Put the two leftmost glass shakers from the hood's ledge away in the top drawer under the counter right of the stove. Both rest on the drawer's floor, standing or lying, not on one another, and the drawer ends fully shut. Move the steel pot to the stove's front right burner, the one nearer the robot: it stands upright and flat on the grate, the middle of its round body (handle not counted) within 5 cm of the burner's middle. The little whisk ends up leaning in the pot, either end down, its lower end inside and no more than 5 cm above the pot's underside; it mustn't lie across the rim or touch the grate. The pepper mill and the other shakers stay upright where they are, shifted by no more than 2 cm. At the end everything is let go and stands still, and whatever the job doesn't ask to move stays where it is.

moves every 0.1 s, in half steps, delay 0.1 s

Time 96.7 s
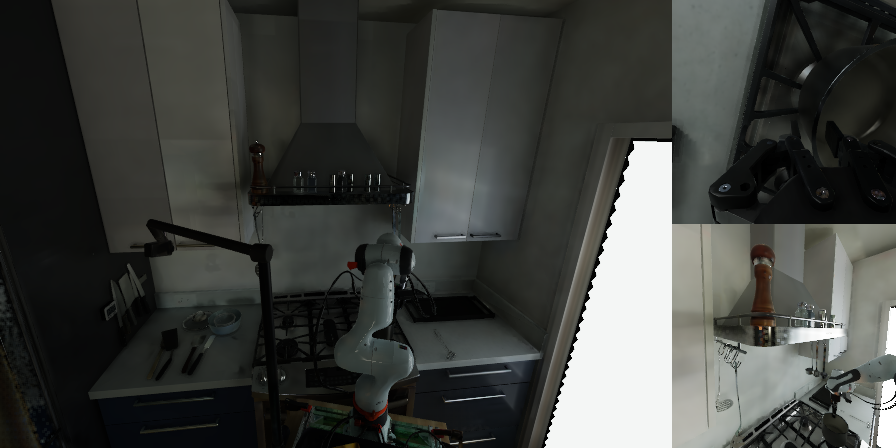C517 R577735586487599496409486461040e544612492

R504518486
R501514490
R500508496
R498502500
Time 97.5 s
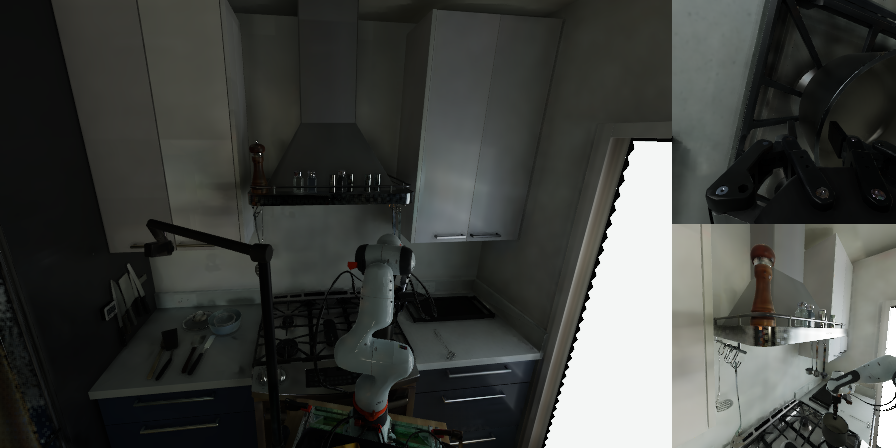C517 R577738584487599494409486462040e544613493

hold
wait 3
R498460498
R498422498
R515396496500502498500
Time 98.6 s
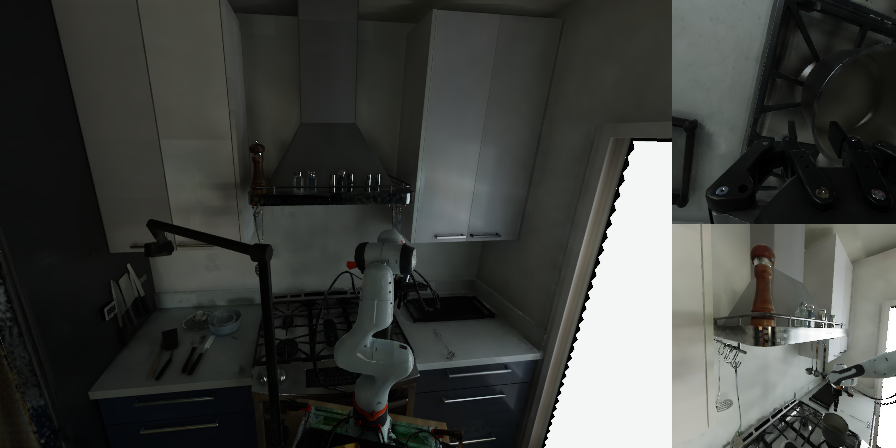C517 R583723585488599499407489465040e544609487

R584538473489514493500
R589548478491514491500
R588548486493512491500
R594548490495512489500
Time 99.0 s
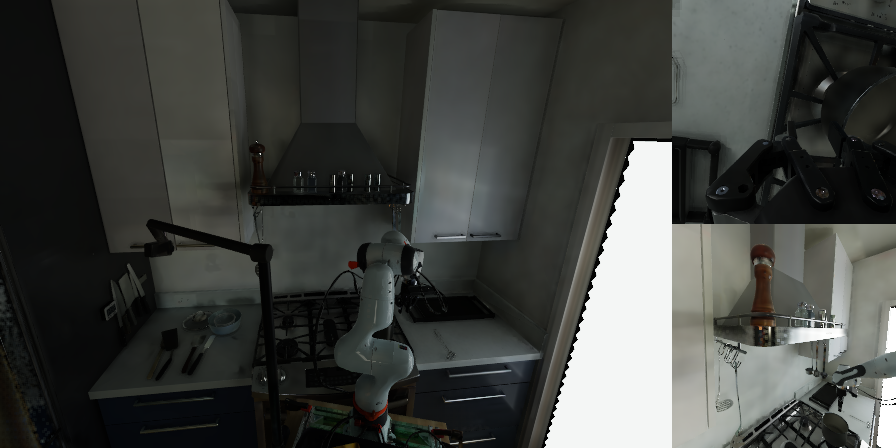C517 R594728580490599497405489472040e547610489

R596548491495514489500
R591544494495512491500
R593544492497512492500
R595546495497514492500
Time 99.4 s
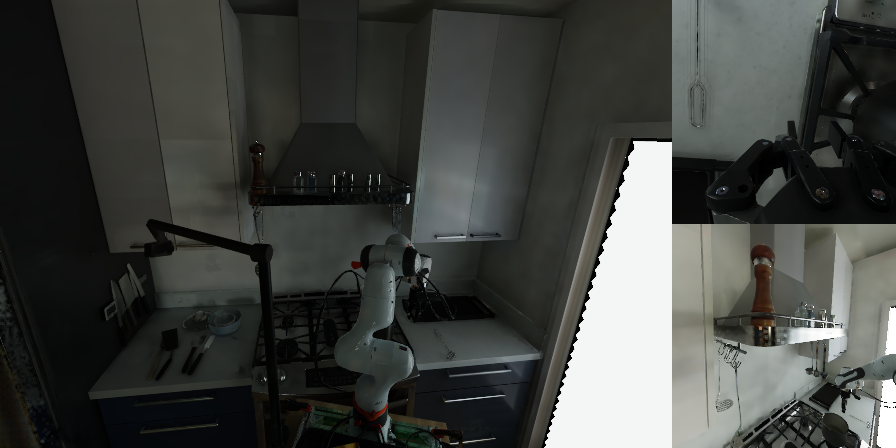C517 R606735578493600497403492479040e550614492

R591544494497512494500
R591546494499514494500
R593548494499514494500
R587546496500512496500
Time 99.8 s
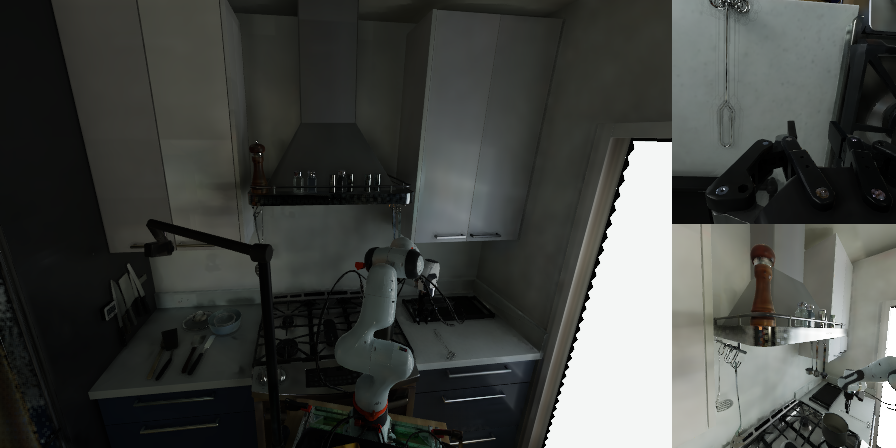C517 R618741575496600497401496485040e554617495

R589548496500514496500
R585546496502512496500
R581544497502512498500
R562536501502508498500
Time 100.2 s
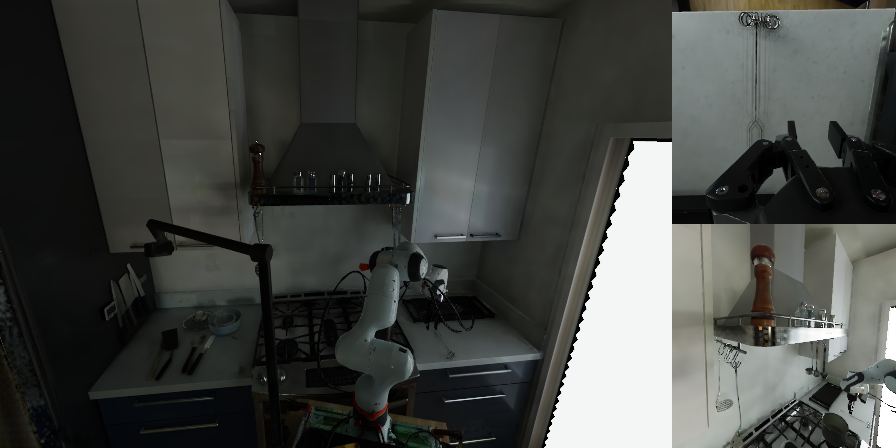C517 R630746572499600498400499493040e559621498

R554530502
R546526505502504500500
R542524505
R540522505502502500500
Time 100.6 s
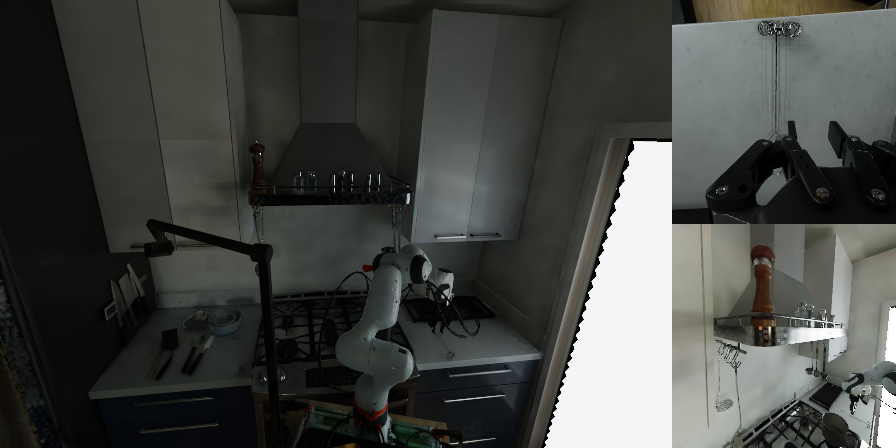C517 R636750571500600499400500497040e562624499

R536520504
R532520504
R530518505502500500500
R530518505
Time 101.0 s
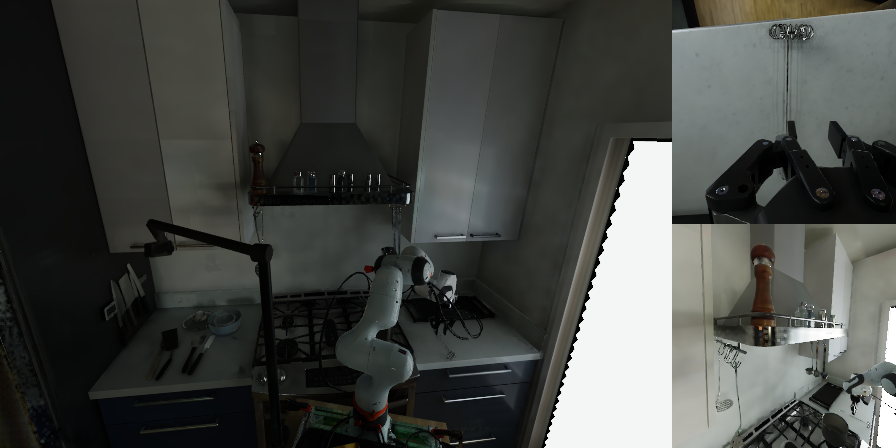C517 R639751570500600499400500498040e563626500

R530518505
R524516505
R519514506
R515510508
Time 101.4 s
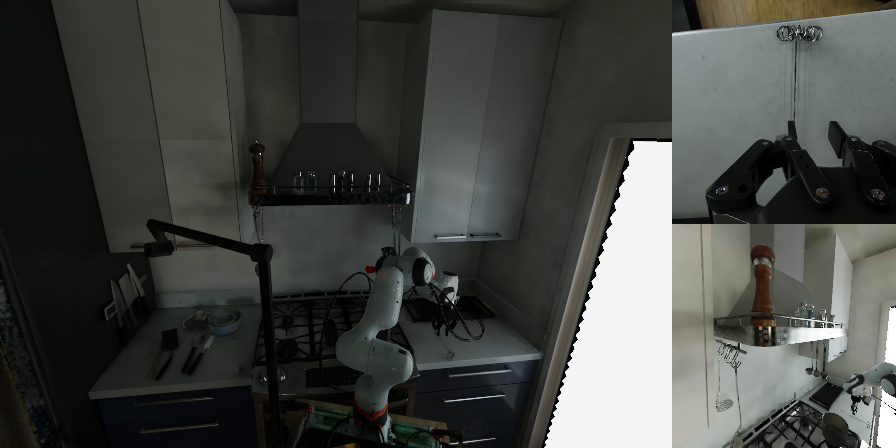C517 R641752569501600500400501499040e564627500

R513510508
R511508507
R511510507
R509508505
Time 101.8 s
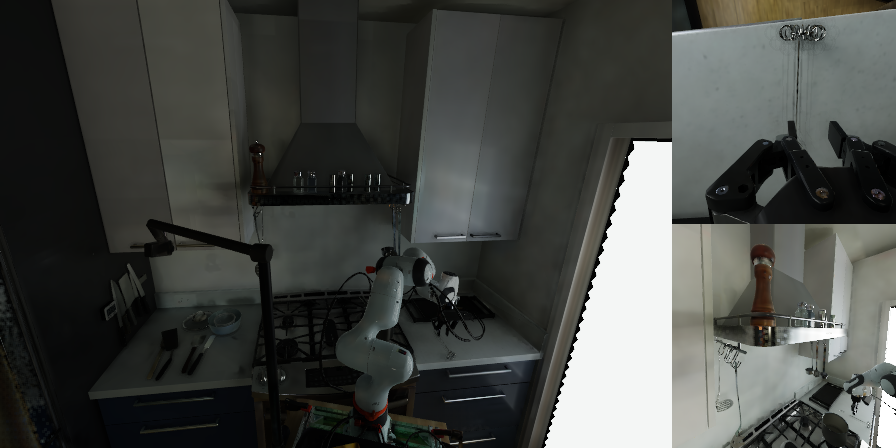C517 R642753570501600500400501499040e565628501

R506508505
R500504504
R496500504
R494498501
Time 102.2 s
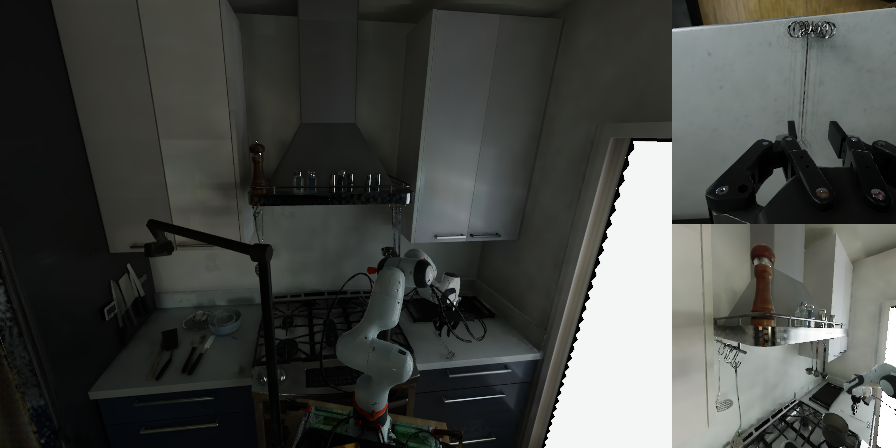C517 R643754570501600500400501498040e566629501

R494496499
R494496497
R494496495
R496496496
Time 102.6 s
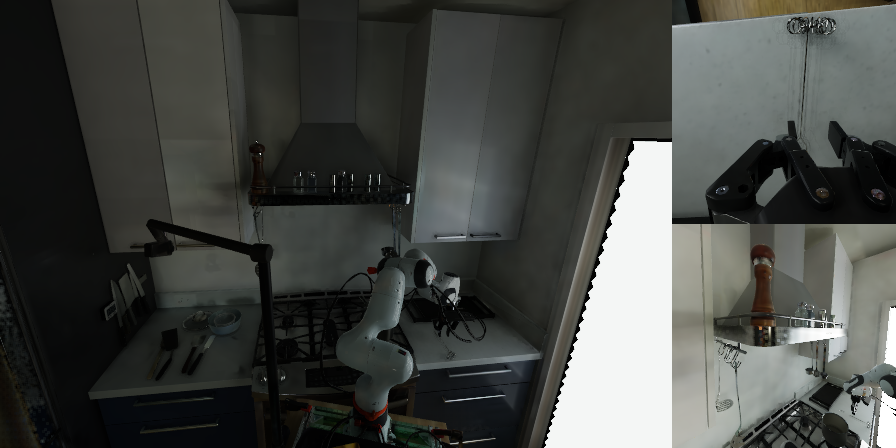C517 R643754571501600501400501498040e566629501

R496496496
R498496496
R498496498
R502522496
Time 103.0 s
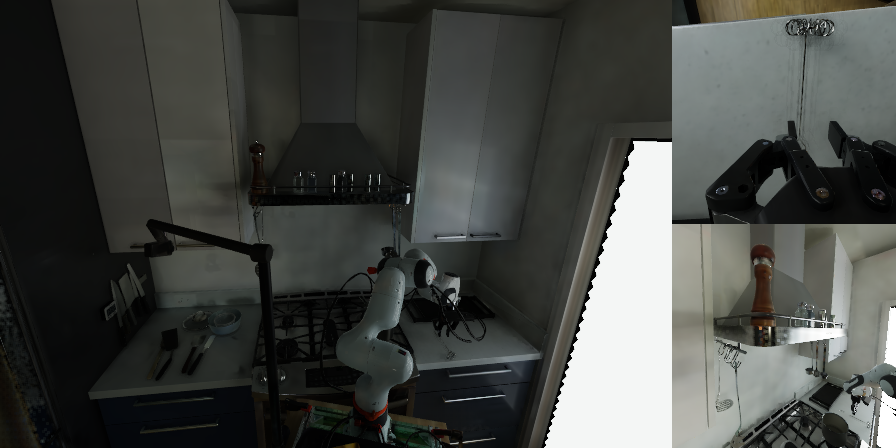C517 R643754570500600500400500498040e567630501

R507546495
R509566493
R515580496
R518570502
R519554508
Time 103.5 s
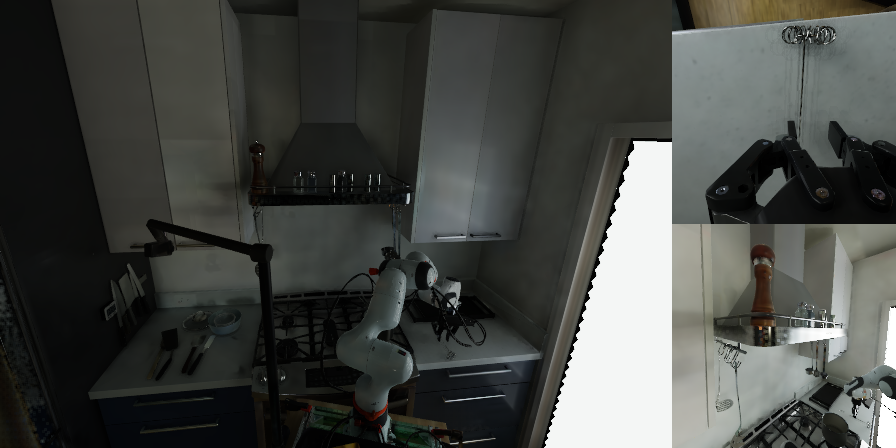C517 R642762568498600498400498498040e568632502

R517536512503498494500
R515526514505498494500
R515522514505500494500
R513522514505500494500
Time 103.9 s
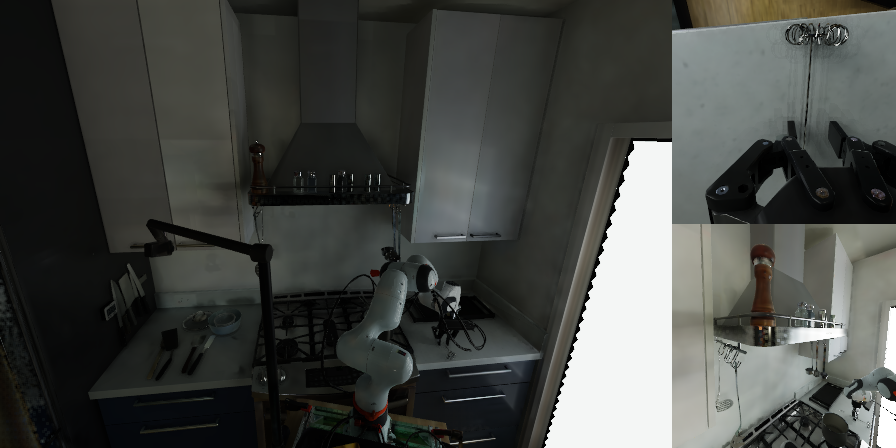C517 R643766568497600498400497498040e569635504

R515520512505500494460
R513518512503500494460
R513516512503498494463
R513514510503498494472
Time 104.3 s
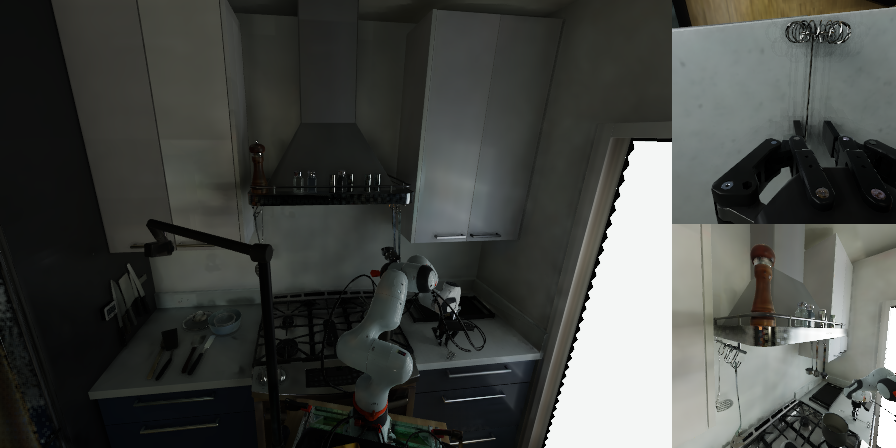C517 R643766568497600498400497498019e570636504

R513512510503498494482
R513512510503500494490
R511512507503500494500
R507512505
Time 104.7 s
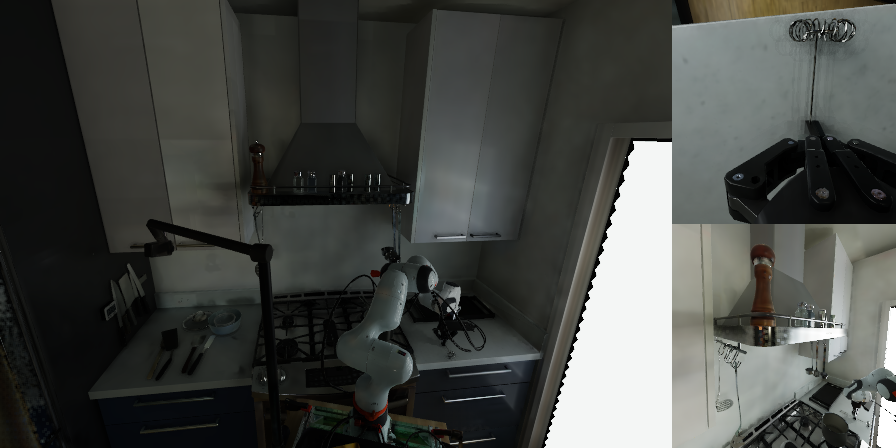C517 R644767569499600499400499498002e570636504

R504512500
R500512500
R498512498
R498512498
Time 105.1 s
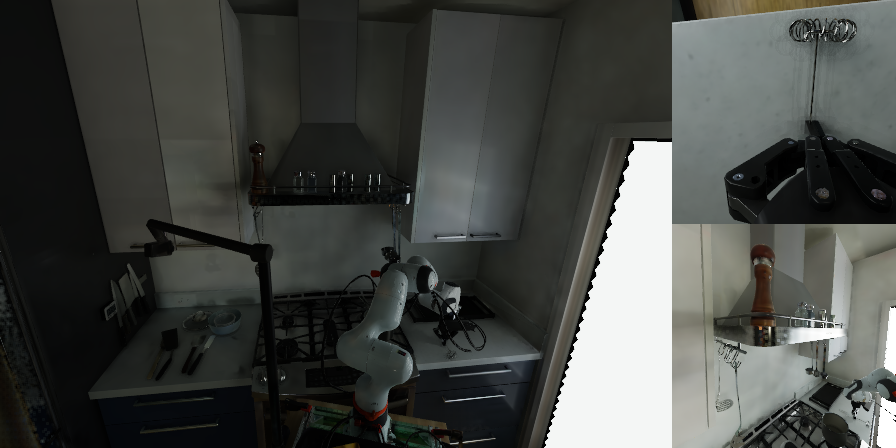C517 R645767570500600500400500498002e570636504

R498512498
R498476498
R498440498
R496406496
R495376493
R490388485
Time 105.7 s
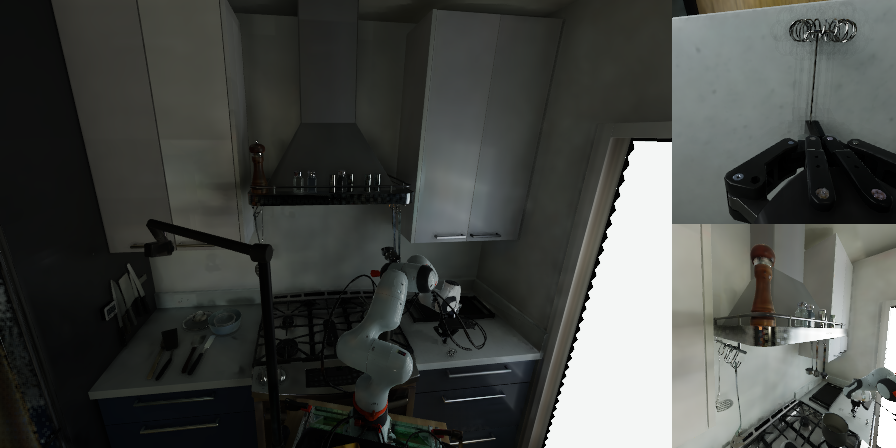C517 R646761572501600502400501498002e569635503

R486414478494500503498
R483444474492500503498
R481468472492500503498
R481476472492500503498
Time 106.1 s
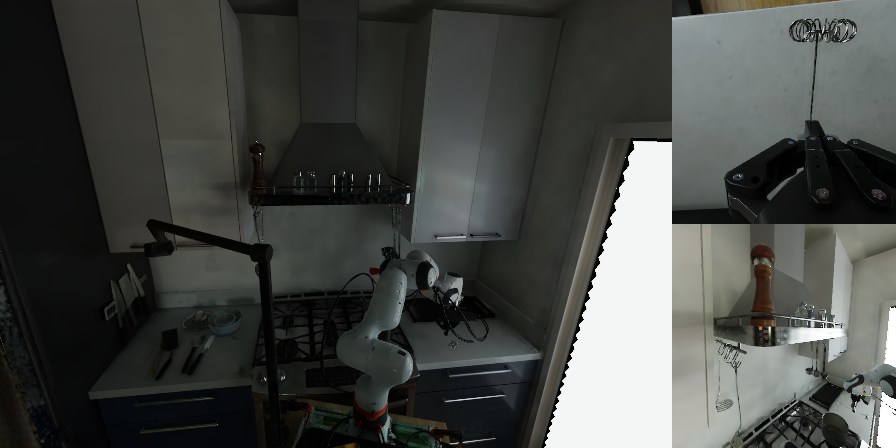C517 R647754573501600504400501498002e568631501

R483476472492500503498
R485474476494500501498
R488476485
R489482491
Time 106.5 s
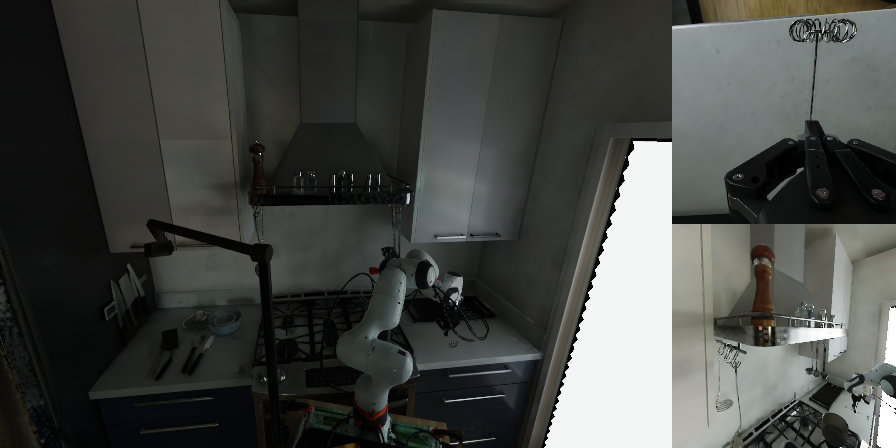C517 R645752570500600500400500497002e567629500

R493492495
hold
R502506500
R506506503
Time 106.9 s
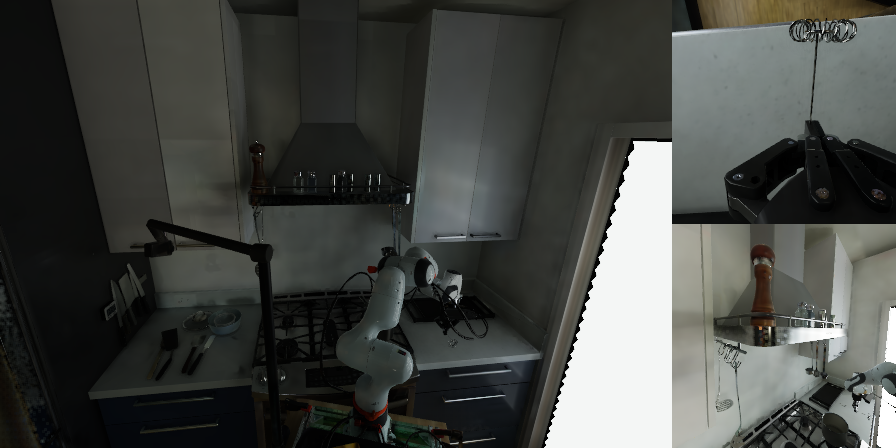C517 R644750569500600500400500497002e566627499

R507506505
R507504505
R507504505
R507504507
R507504507
R507504507
R476476515507490505498
R445448522515480510498
R410418530522468517498
R378394528530460523498
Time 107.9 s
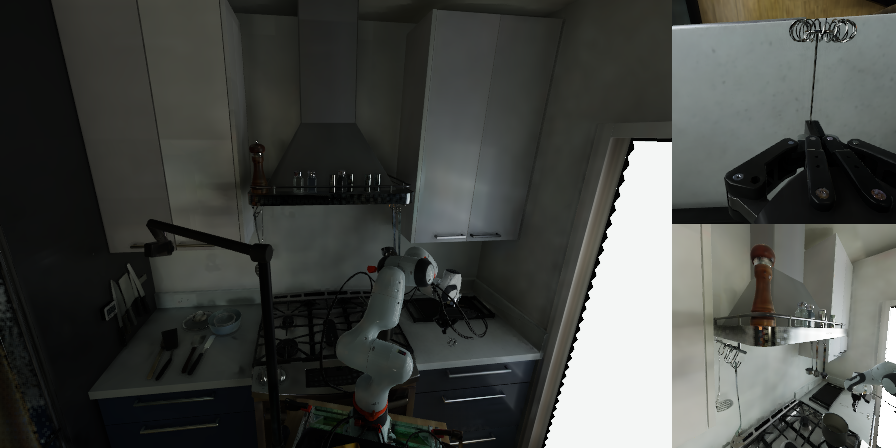C517 R641747572498600503400499491002e565624497

R359382520533456528498
R389408502526468523498
R386412495526466523498
R378418496526462523498
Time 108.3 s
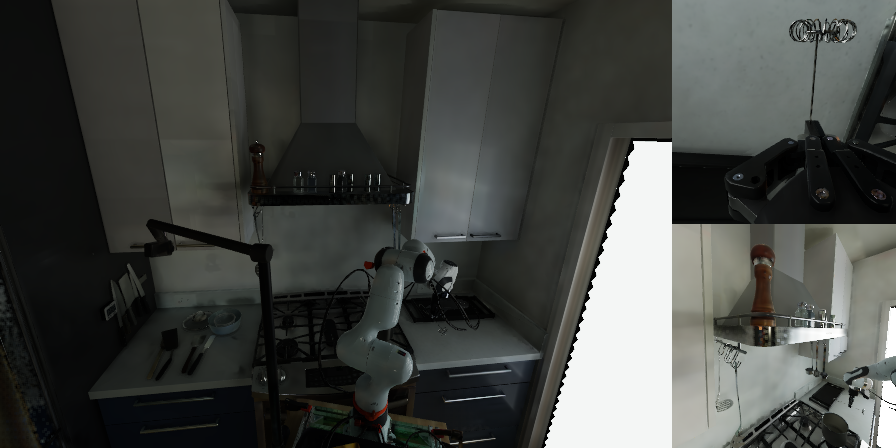C517 R626733577488598514404492474002e561616490

R361414500529456525498
R365418501530458523498
R375422498528462521498
R388430493526466519498
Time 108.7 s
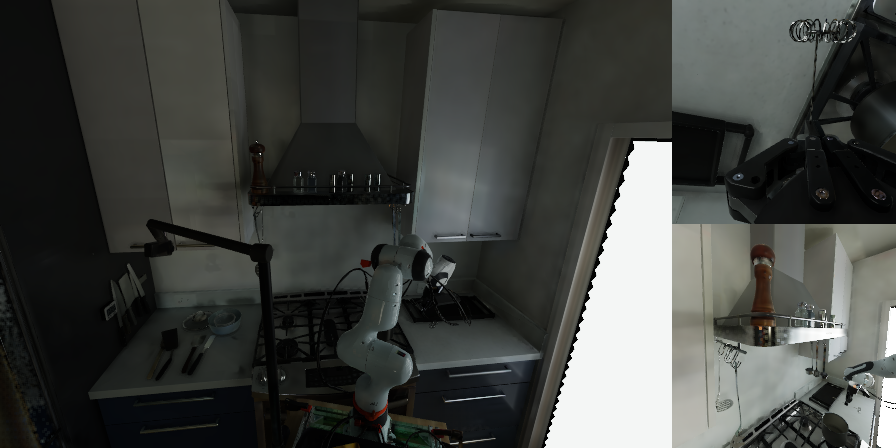C517 R609723580475594521412487455002e556610483

R392438492524468517498
R392442494524468517498
R394444494524468517498
R392444494524468517498
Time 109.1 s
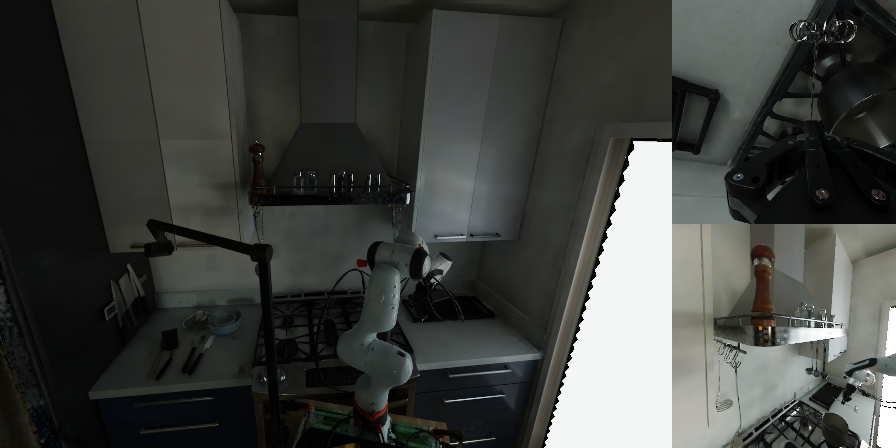C517 R596716581465590525421486441002e552606478

R394444492524468515498
R394446492524468515498
R392448490526468515498
R390448490526466515498
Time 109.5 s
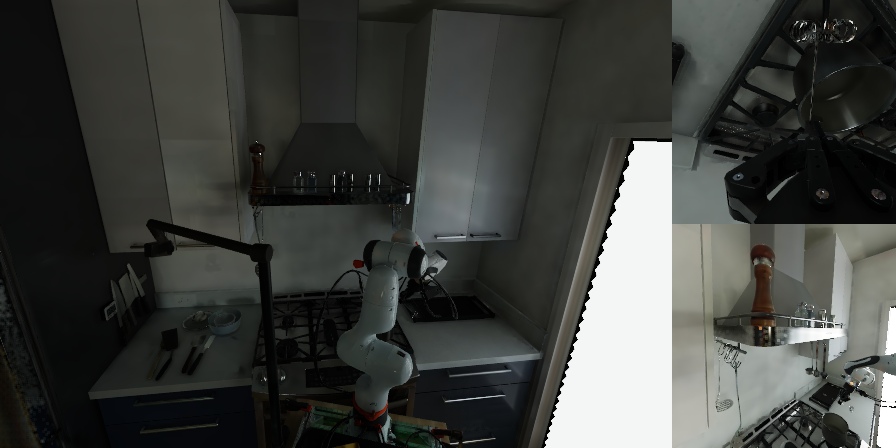C517 R582710582456585527431487428002e549604474

R392452490526468515498
R392454490527468513498
R390456490527468513498
R390458490527468513498
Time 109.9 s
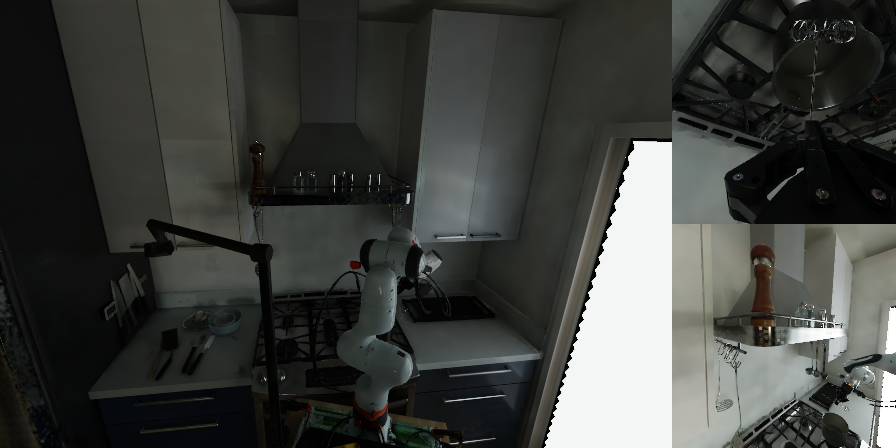C517 R568705582446580528444491418002e546602471

R392482490525468513498
R394506490525470513498
R417514489521478510498
R443540489515484508498
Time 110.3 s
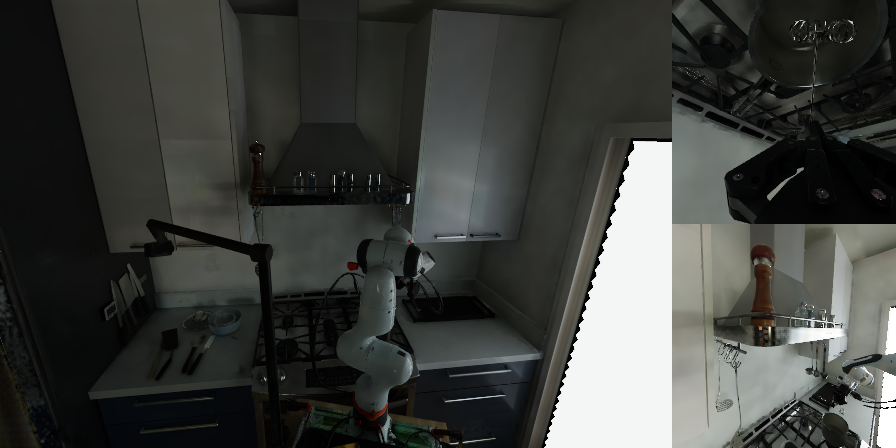C517 R554705581439575526457496410002e544601471

R466560494513490506498
R482552500512496503498
R489568507510498501498
R491576511510500501498
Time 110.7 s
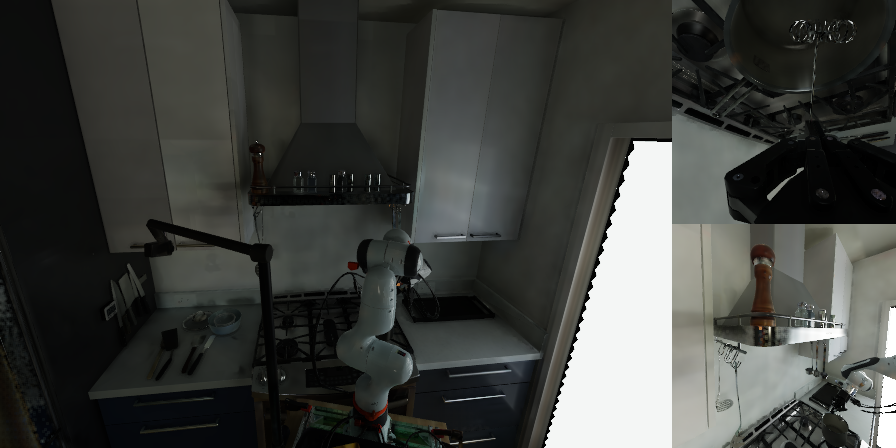C517 R551713579436573525461496408002e545602473

R491582511508500501498
R491578511508500501498
R493568511508500501498
R494544513508502499498
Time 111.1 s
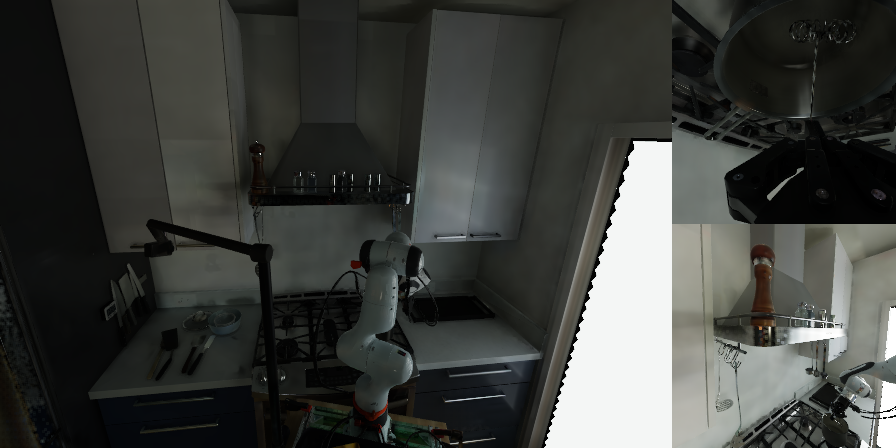C517 R551725579436573524461496408002e547605478

R494534513510502499498
R494526513510502499498
R493524511510500499498
R493524511508500499498
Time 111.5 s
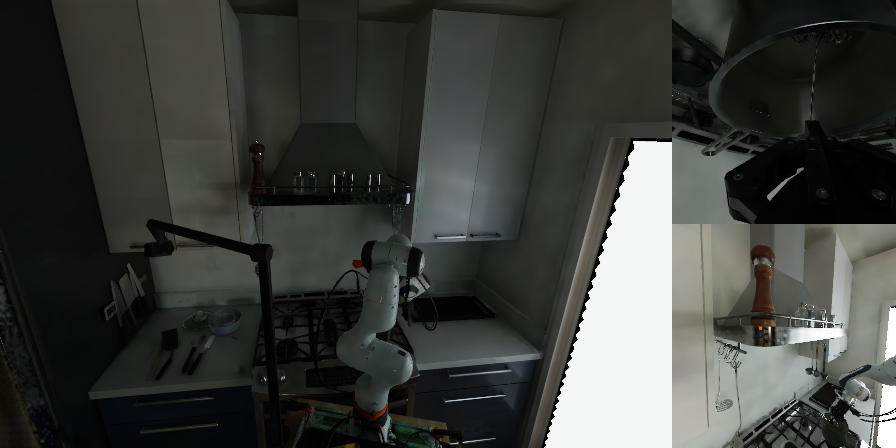C517 R551730579436572525461497408002e549607481

R493522511508500499498
R493520511508502499498
R495518511508502499498
R495518511508502499498
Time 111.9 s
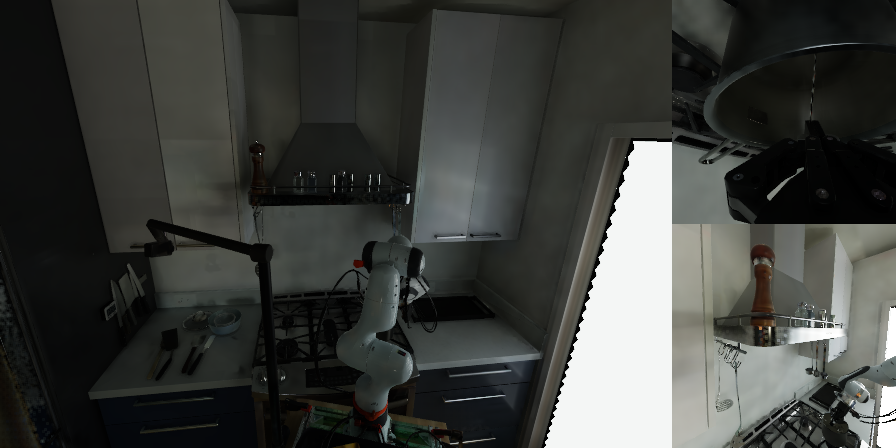C517 R551733579436573524461496408002e550608483

R495516511508500499498
R495510511508500501520
R494506513508502501520
R494502513508502499518
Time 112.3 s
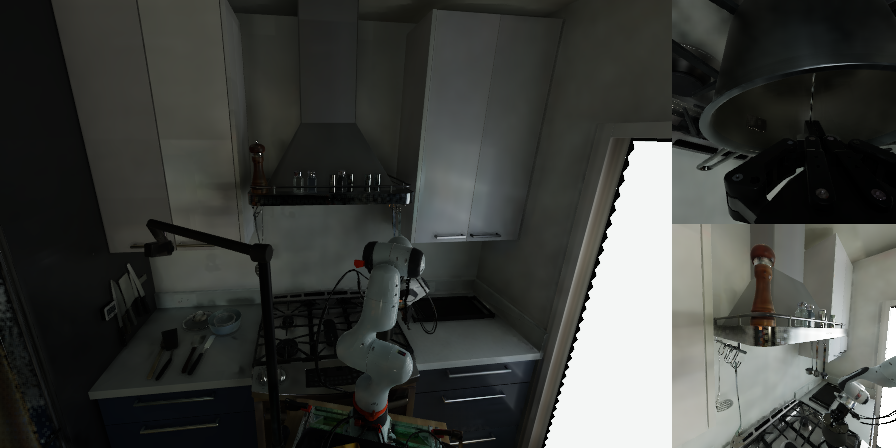C517 R550735579436573524461496408012e550608484

R494500513510502499509
R494500513510500499500
R494500513508500499500
R495500507506500499500
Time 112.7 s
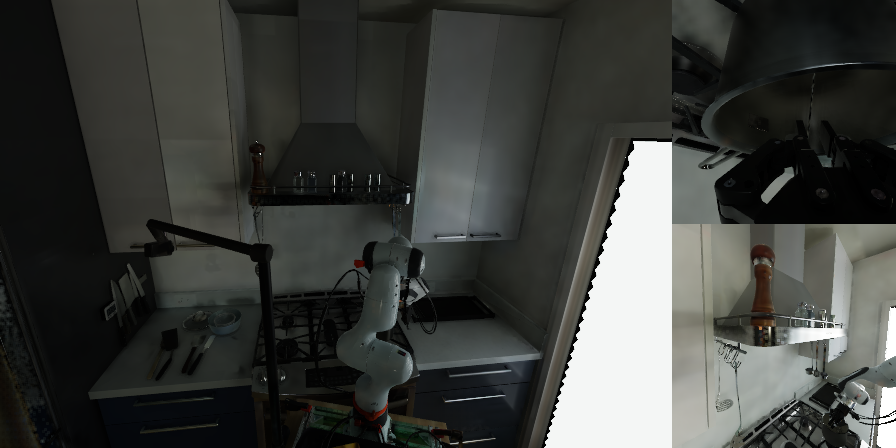C517 R550735580436572526461498408022e550608484

R498502504
hold
hold
hold
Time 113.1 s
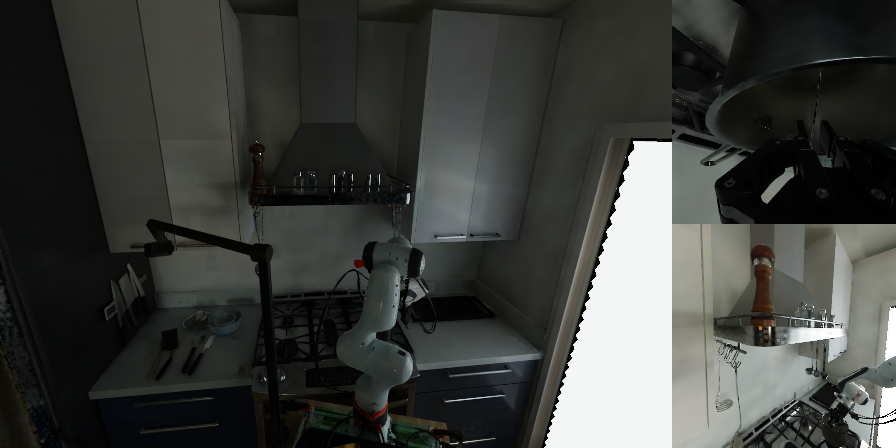C517 R550735581436572527461500408022e550608484

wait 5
R527468489
R553438476
R587408462498504502500
R607386448495506506500
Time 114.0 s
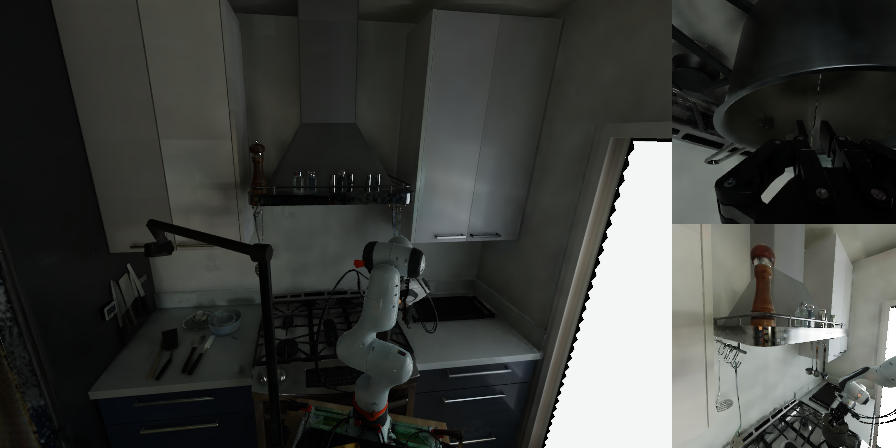C517 R555732580437572529460502408022e550607482

R609410442488516513500
R602444439482526516500
R568476451482522516500
R558504454480526520506
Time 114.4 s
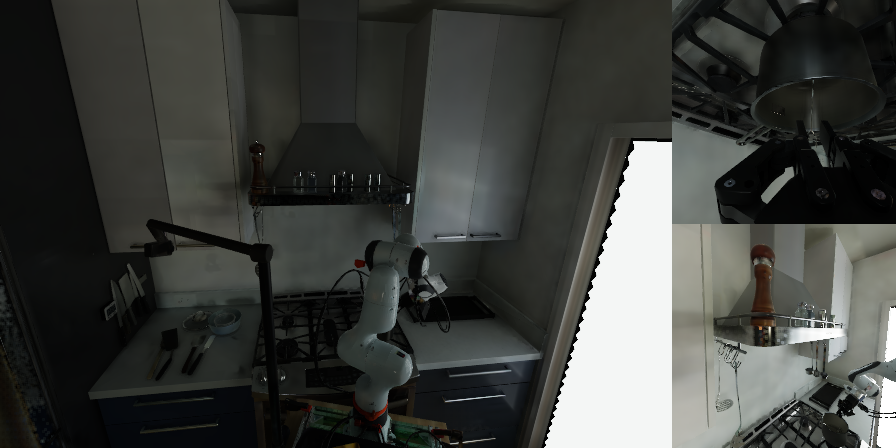C517 R572722574438570535449498414022e552605476

R555518456477532524506
R540518464480526520500
R548520465481530524500
R556522464481536526500
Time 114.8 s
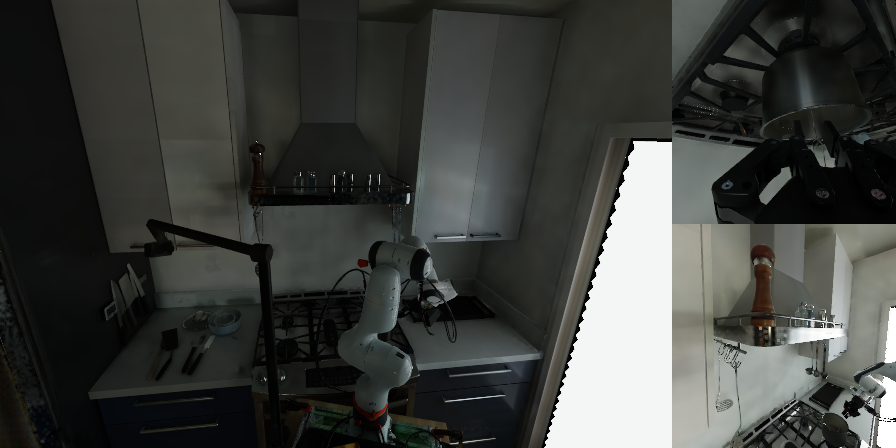C517 R580725569439569538438487423028e555606475

R543514473485528522500
R552518468485530526500
R556520466483536528500
R543512475485528524500
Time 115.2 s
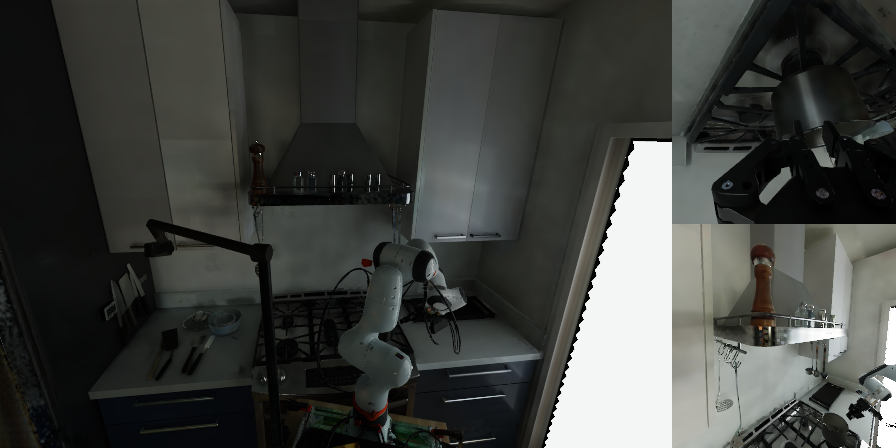C517 R588729564440567544427477435028e558607476

R552516472485530526505
R558520470484534530505
R545512479489528525500
R555516474489530527500
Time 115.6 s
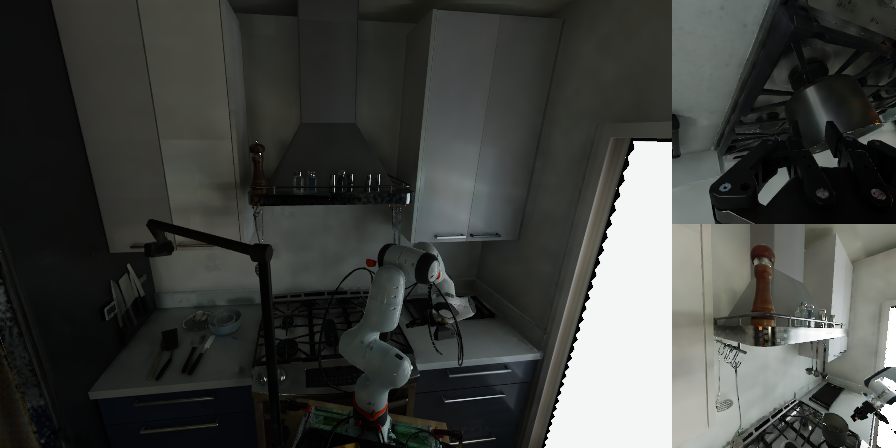C517 R595733559442564550420466450033e562609476

R563520473486536531500
R551512480489528527500
R557518476489530529500
R563522473488534531500
